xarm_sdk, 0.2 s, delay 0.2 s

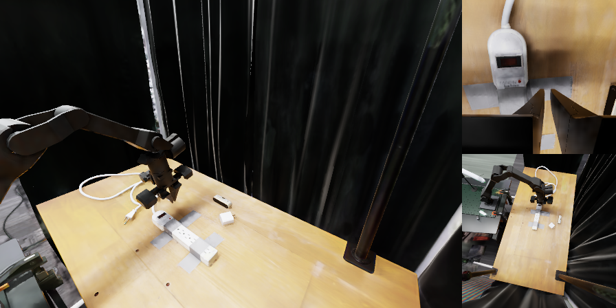R 473 67 94, 19 1 -98, 98 -2 19, 6. Camera 173 -413 524, 72 54 -43, 60 -80 1
arm.set_servo_cartesian([472.6, 66.7, 94.2, 168.8, -0.9, 88.7])
arm.set_gripper_position(62)

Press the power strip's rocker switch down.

arm.set_servo_cartesian([433.4, 85.9, 78.4, 174.8, 0.3, 89.3])
arm.set_gripper_position(0)
